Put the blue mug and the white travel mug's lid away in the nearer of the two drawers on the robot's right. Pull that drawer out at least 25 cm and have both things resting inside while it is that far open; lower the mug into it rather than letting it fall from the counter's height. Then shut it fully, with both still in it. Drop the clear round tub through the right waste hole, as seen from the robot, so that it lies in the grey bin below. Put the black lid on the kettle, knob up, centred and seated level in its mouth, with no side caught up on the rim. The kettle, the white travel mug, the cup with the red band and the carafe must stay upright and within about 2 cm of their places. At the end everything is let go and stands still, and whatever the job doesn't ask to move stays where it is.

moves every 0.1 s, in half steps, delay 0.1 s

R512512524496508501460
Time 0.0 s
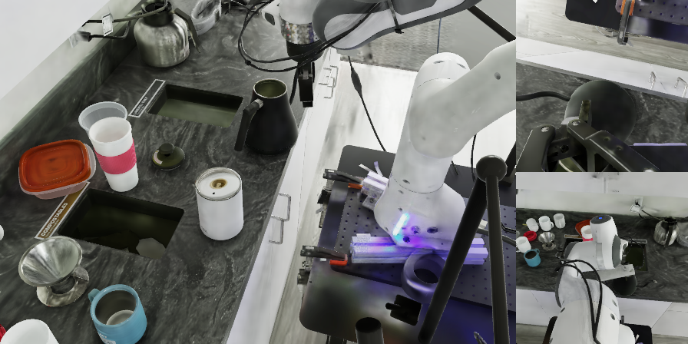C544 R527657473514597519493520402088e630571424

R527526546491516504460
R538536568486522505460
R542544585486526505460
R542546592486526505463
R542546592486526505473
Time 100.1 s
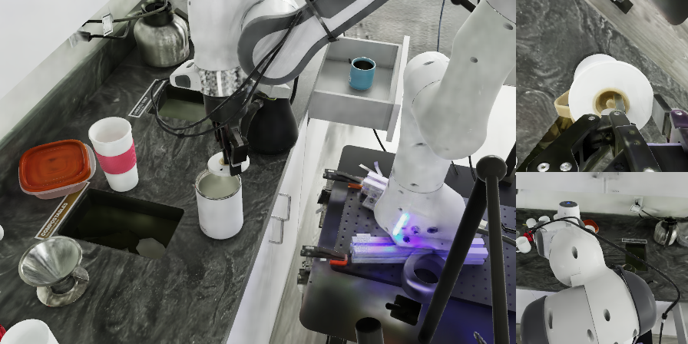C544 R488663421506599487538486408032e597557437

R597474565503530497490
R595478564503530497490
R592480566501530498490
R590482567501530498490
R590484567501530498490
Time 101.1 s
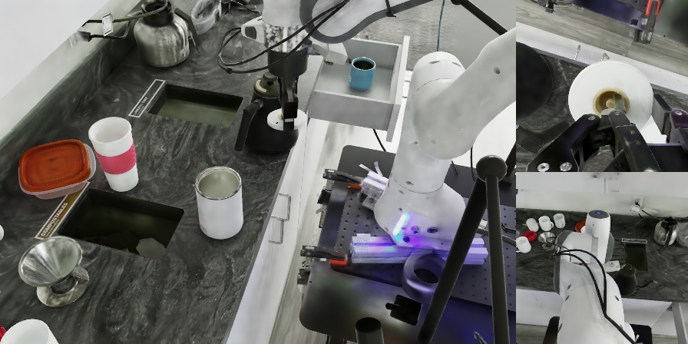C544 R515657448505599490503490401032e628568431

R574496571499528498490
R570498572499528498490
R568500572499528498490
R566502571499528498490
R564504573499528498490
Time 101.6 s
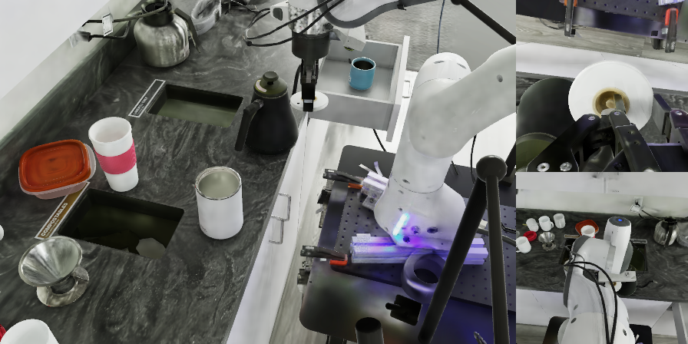C544 R527657464504600491486492401032e634573424

R561506574498528499490
R559506574496528499490
R557508575496528499490
R554510576497528497490
R549512579499526498490
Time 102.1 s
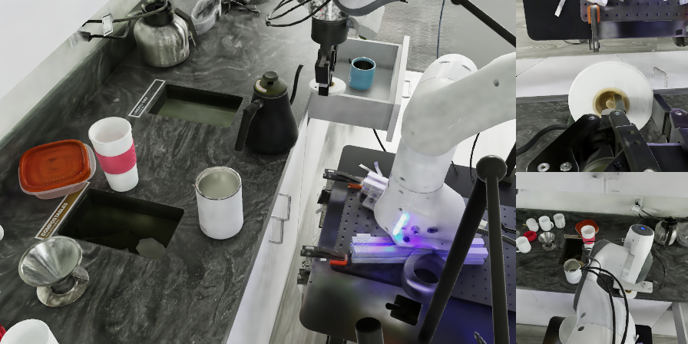C544 R537658479503600492468494405032e634575418

R544516584499526498490
R539518589498526499490
R536520592496528499490
R535520596497528497490
R534522598497528497490
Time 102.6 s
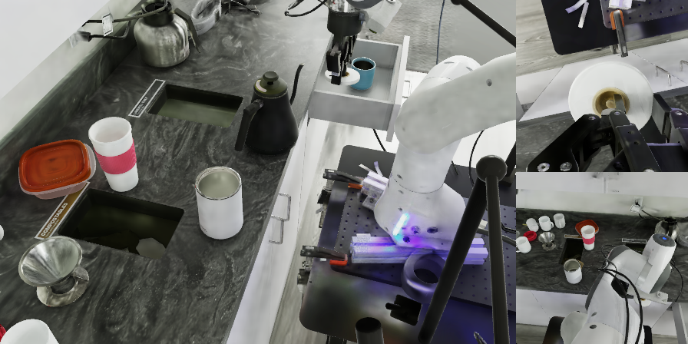C544 R546661493502600493453495412032e630573415

R534524600497528495490
R531526601497528495490
R531528601497528495490
R533530604497528495490
R533534604497530495490
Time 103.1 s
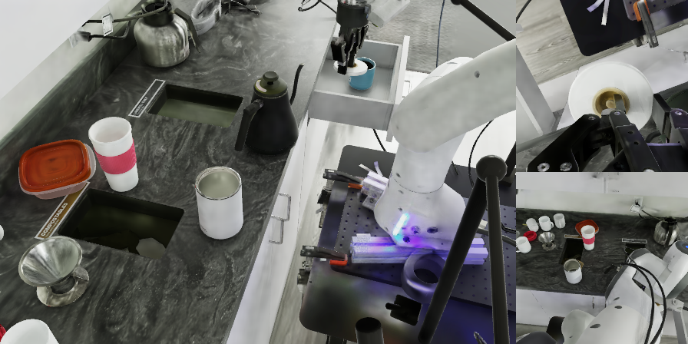C544 R552665510500600494439496421032e620566420

R533536604499530496490
R533538604500530494490
R533542604500530494490
R533544604498530493490
R533546604498532493490
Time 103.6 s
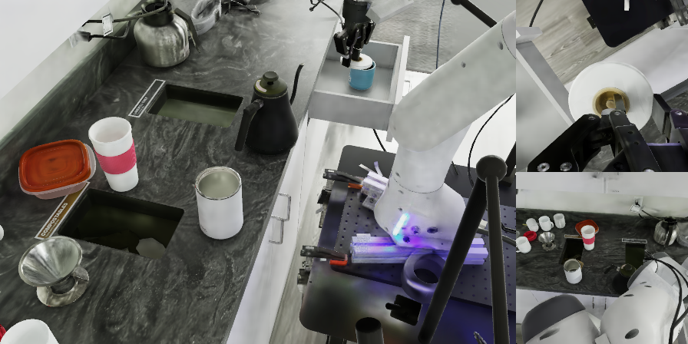C544 R559671528500600495425497433032e609560432

R531548601497532495490
R527552600499532496490
R527554600499532496490
R526558598499532496490
R526560598499534496490
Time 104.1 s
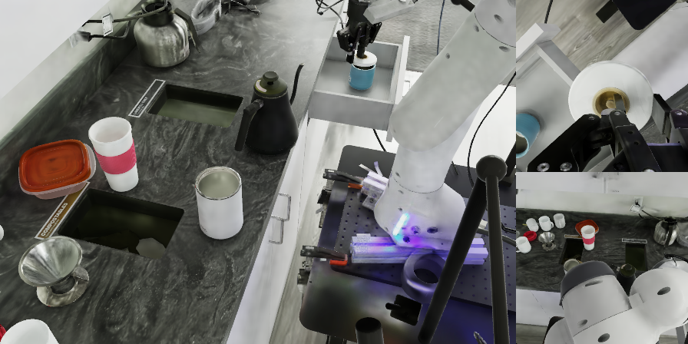C544 R564678542500600496416498446032e598557444

R526562598499532496490
R526566598500532494490
R526570596500530494490
R526574596500528494490
R527578592502528494490
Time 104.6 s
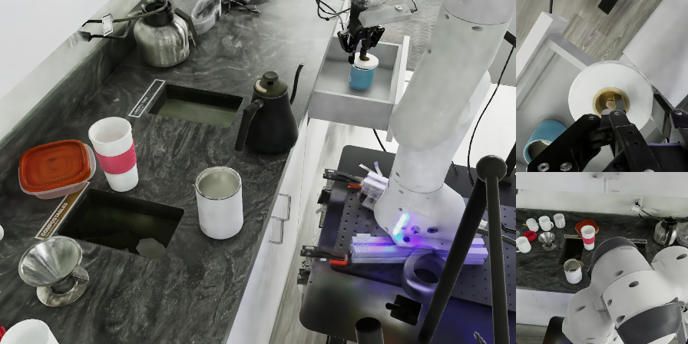C544 R568688556500600496406499465032e583558459

R530582591502528494490
R531582587502528494490
R528586582502528494490
R525590579501528496490
R521592576501528496490
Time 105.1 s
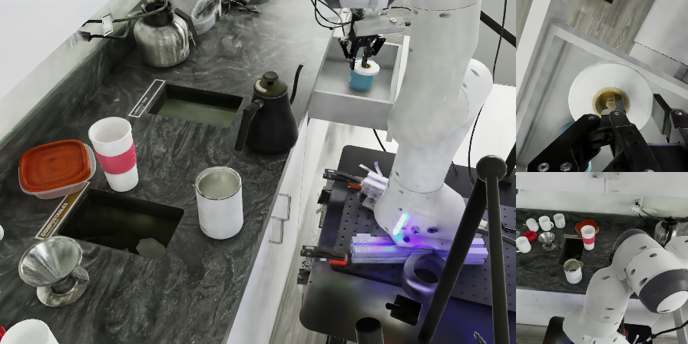C544 R573702568501600497401501484032e569566475

R520596572503528497490
R518598567503528497490
R517600562503530497490
R512602557503530497490
R509604552503532497490
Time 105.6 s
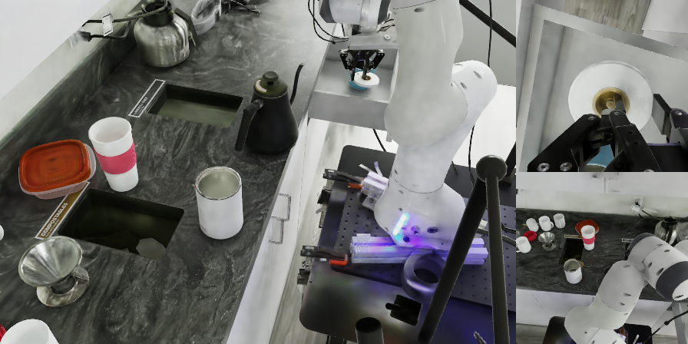C544 R577718576502600497400502500032e561577488

R506600547505530497490
R504578540504524499490
R503568534504518499490
R502556532504514501490
R501548529504510501490
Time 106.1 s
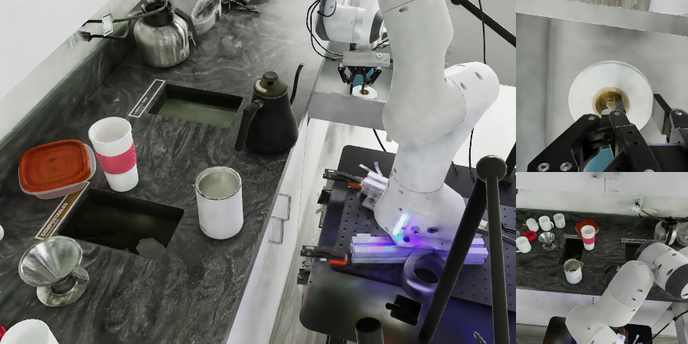C544 R578733580504600498401504514032e558588498

R499542527504510501490
R498538522502508501490
R498528522502508501490
R497524520502506501490
R497522520504504501490
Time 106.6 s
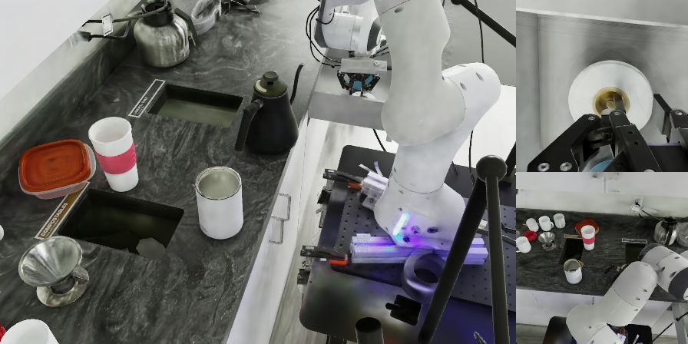C544 R579740581504600498402504517032e557593502

R497524518
R498526516
R500524516
R500520516
R500514516
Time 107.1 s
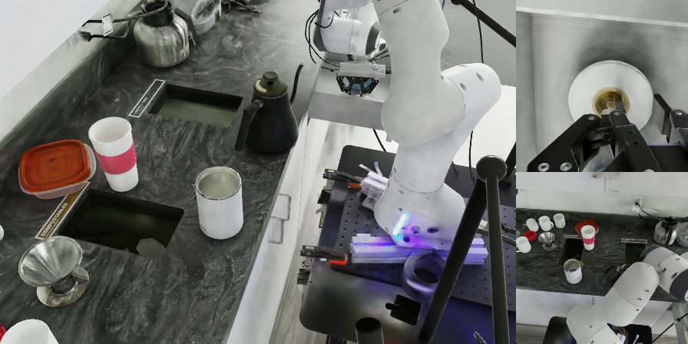C544 R578743581504600498402504518032e557595503

R500508516
R500506516
R498506516
R498506516
R498506514
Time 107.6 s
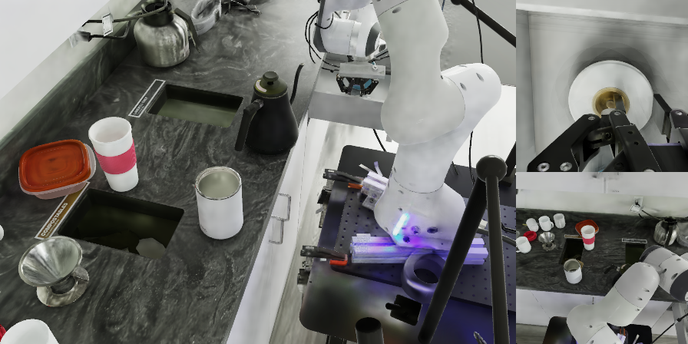C544 R578744582504600499402504519032e557596504

R499506510
R501504504
hold
hold
hold
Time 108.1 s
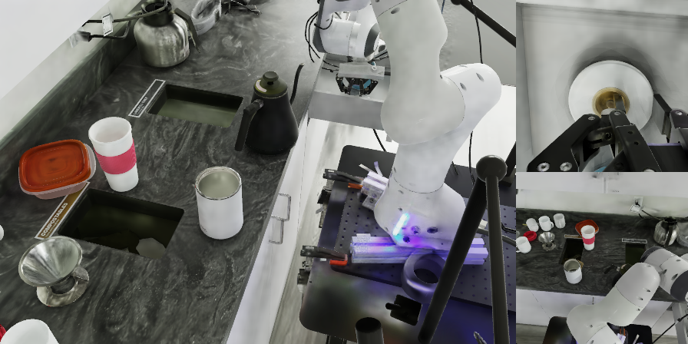C544 R578745583503600499402504519032e557597504

hold
hold
hold
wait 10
R500496500500502500514
R500496500500502500510
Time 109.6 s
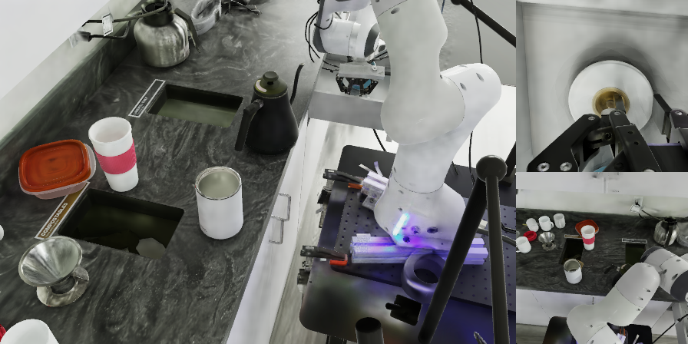C544 R578745583503600499402504519032e557597504

R500496500500502500510
R501498498
hold
hold
hold
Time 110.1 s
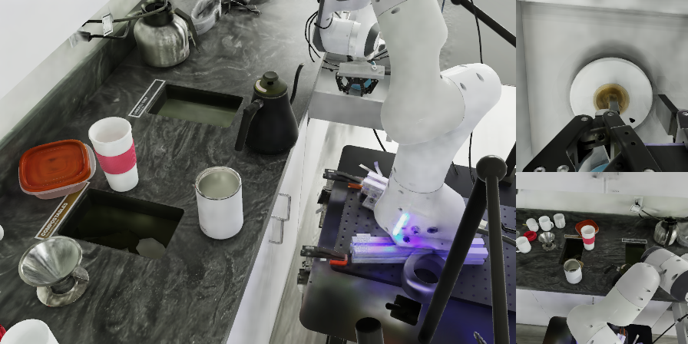C544 R578744583503600499402503519042e557597504

hold
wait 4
R500464500499498498500
R502428501497494497500
R523402500488482491500
R540390498477470484500
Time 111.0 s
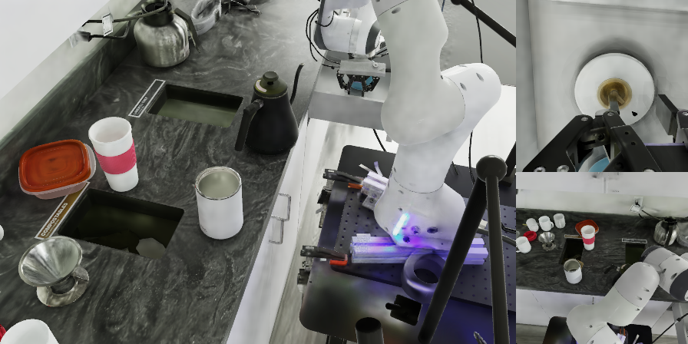C544 R579740585504600500402504518042e557595503

R563392498470464480500
R579402504466460479500
R592412512462458480460
R599420518460456479460
R598432520461458482461
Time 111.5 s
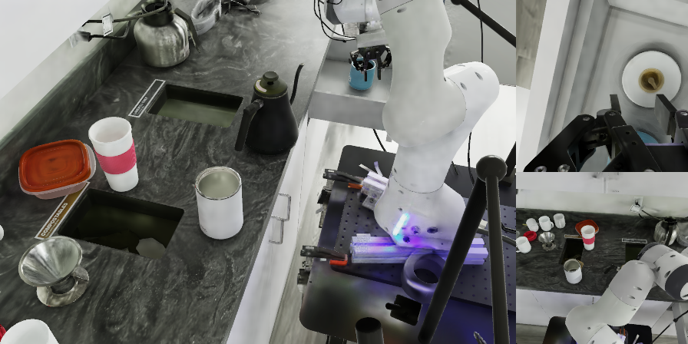C544 R592721584516597485401516496035e559589499

R596444519463460484470
R599460516462462486480
R600470512462464486489
R604486507464464486500
R605498503466466487500
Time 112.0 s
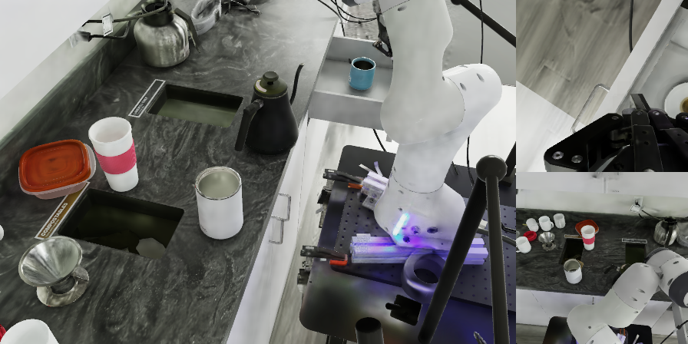C544 R609710584527591470406519472000e564590502

R603506500468466487500
R587536500470468494500
R570560500473468499500
R548562505477474500500
R522566512482480504500
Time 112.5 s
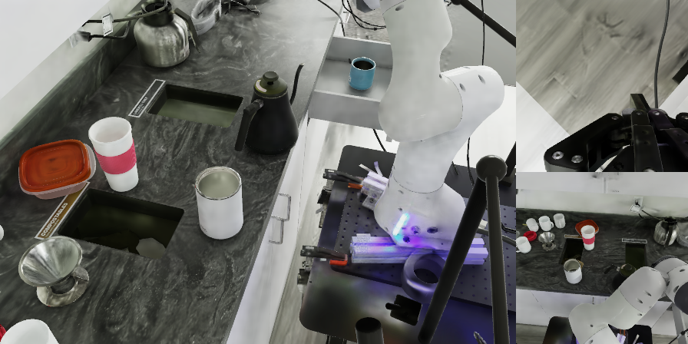C544 R625713580534586461412514454000e568596507

R499562520488484507500
R482544528492488506500
R471528530495490505500
R465516532498492508500
R461510529500492515500
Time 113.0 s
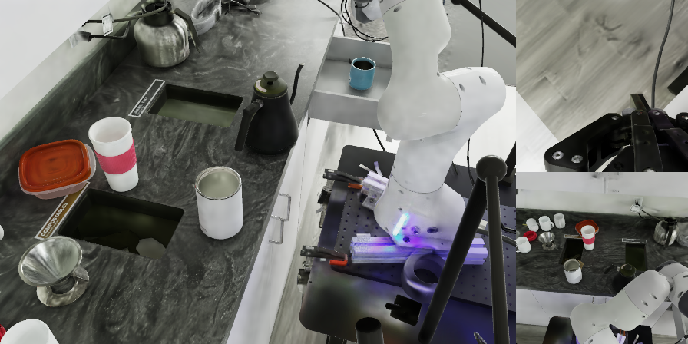C544 R624721581534585459415509449000e570601511

R455508528501494521500
R452506526504494526500
R435506528508492533500
R415504533510490540500
R394504540515488545500
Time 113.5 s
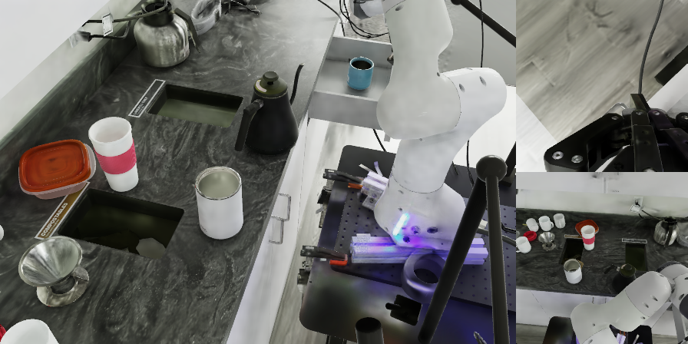C544 R618722583525589461415501447000e572600511

R383502543520486549500
R377504544522484549500
R376504540524484550500
R376506538525484548500
R379508536527484546500
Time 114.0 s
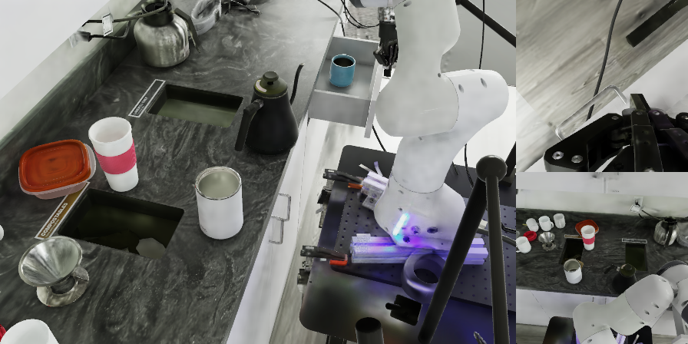C544 R601723589502596471421484440000e576596509

R381512535528482545500
R382514533528482543500
R384518531529482541500
R385520529529482541500
R385522528531482539500
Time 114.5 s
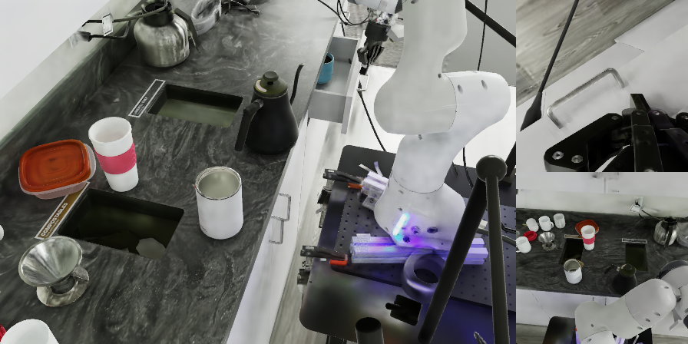C544 R582725595479597486432475431000e580593507

R385524528532480537500
R388524526533480538500
R392524525533480533500
R416522519524484525500
R427524516520488520500
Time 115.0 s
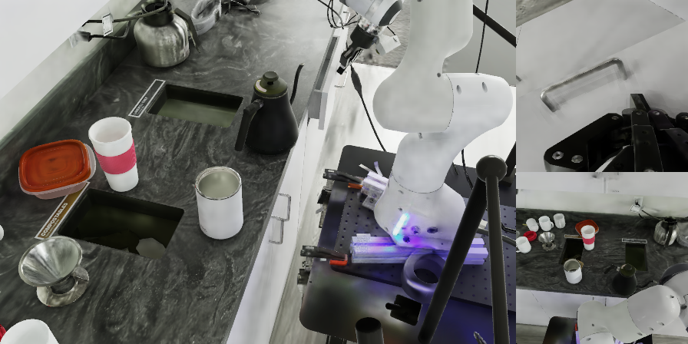C544 R564727600458591501445476420000e584593508

R438524517516490517500
R442524518515490514500
R446526517513490512500
R453526514512492509500
R457524513510494509500
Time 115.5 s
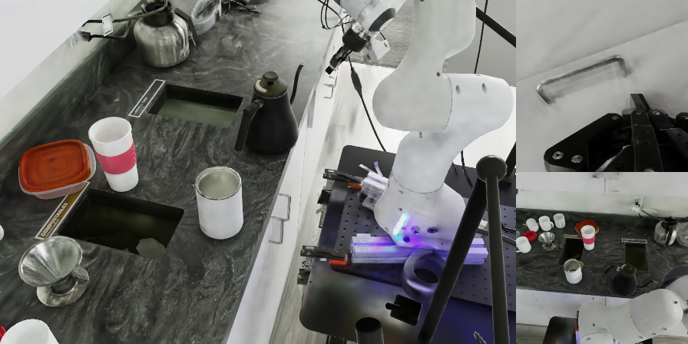C544 R556728602451587507451478416000e586594509

R461524514508494508500
R463522513507494506500
R463522515507496506500
R462522517507496506500
R465522516507496506500
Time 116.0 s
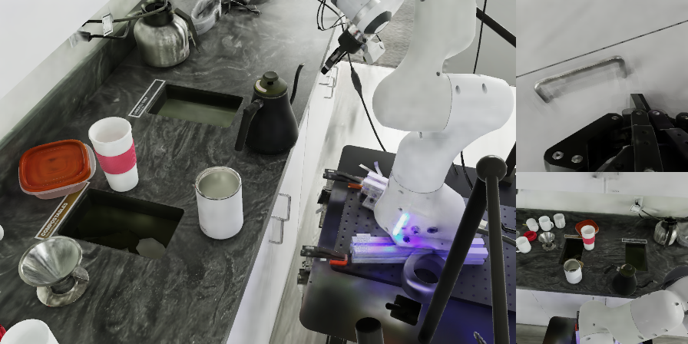C544 R552728603449585508453480414000e586595509

R469520515505496505500
R469520515505496505500
R469520515505496505500
R469520515505496505500
R469520515503496505500
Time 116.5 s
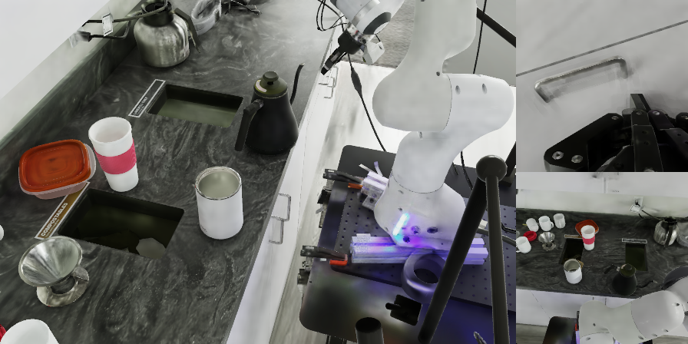C544 R552729603448585509453481414000e586595509

R469520515503498505500
R469520515503498505500
R469518515503498505500
R497512505501498502500
R524506496
R547500488500500500500
R549498486
R553494479496498493540
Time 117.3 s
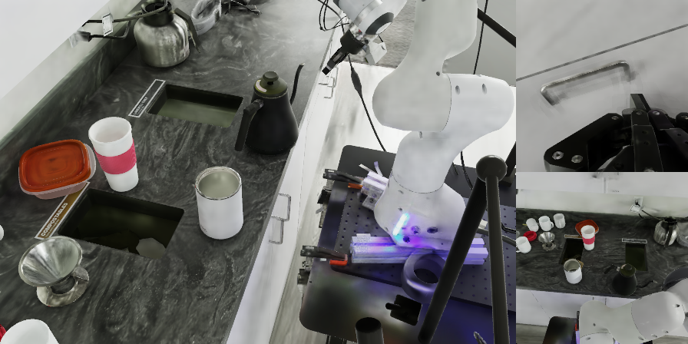C544 R555729603448585510452481414000e587595509

R546490475495496486540
R540488473492494481540
R532490473492494481540
R523492475492496483540
R519496476491496485540
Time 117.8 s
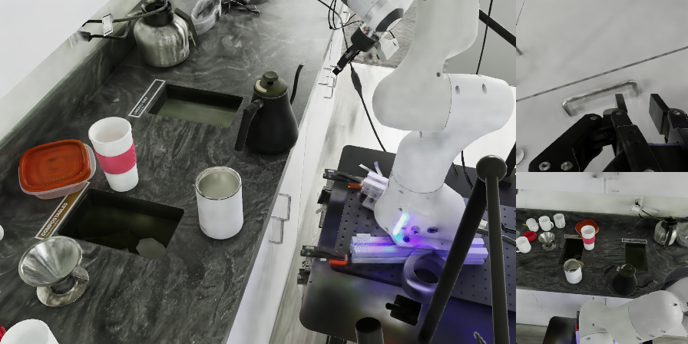C544 R565727602455589509450484415038e587592507

R519498476491496485540
R520500478491498485540
R518498480491498485532
R518498480491498485523
R513500483492496490514
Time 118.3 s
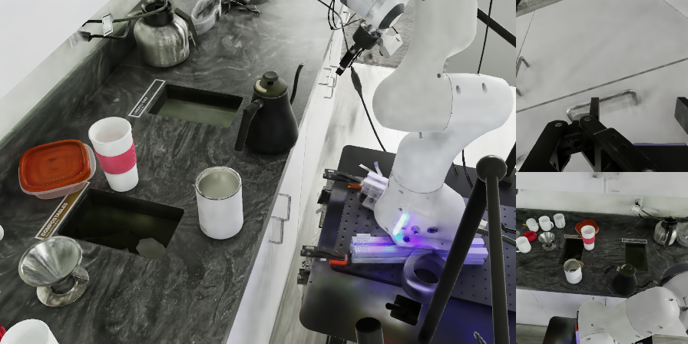C544 R568726600462592507449485415083e585590506

R506500485494496492505
R504502486495496497500
R502504486495496497500
R502504486495496497500
R499504487495496497500
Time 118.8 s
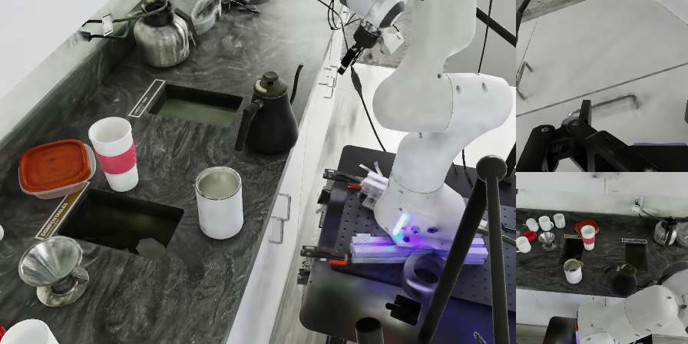C544 R569725599464593506449486415088e584589505

R499502489
R498502493
hold
hold
hold
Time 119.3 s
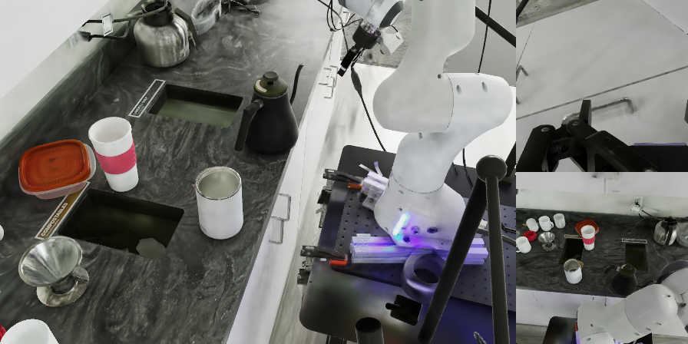C544 R569726598465594504450485415088e584589505

hold
hold
hold
hold
hold
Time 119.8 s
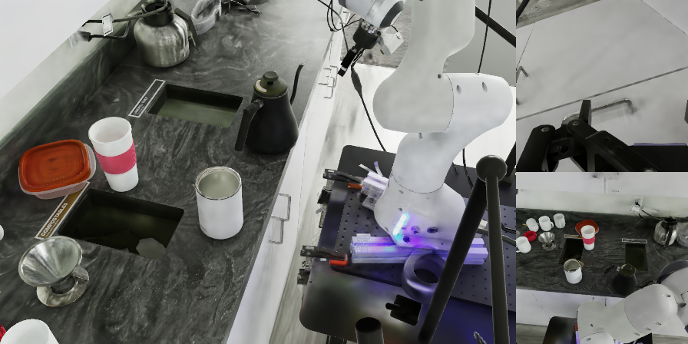C544 R569726598465594504450485415088e584589505

hold
hold
hold
hold
hold
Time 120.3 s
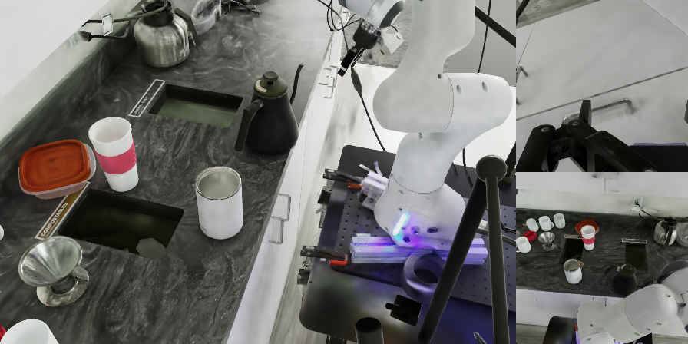C544 R569726598465594504450485415088e584589505

hold
hold
hold
hold
hold
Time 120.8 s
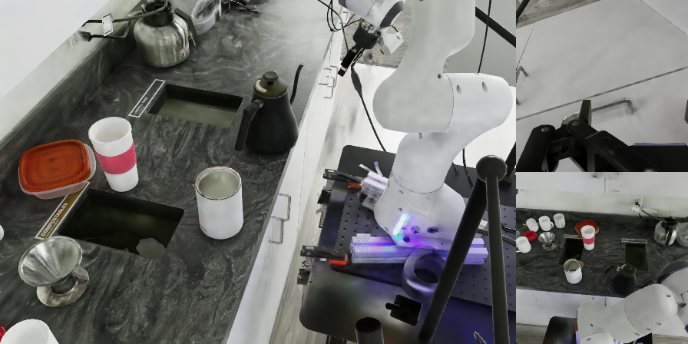C544 R569726598465594504450485415088e584589505

done
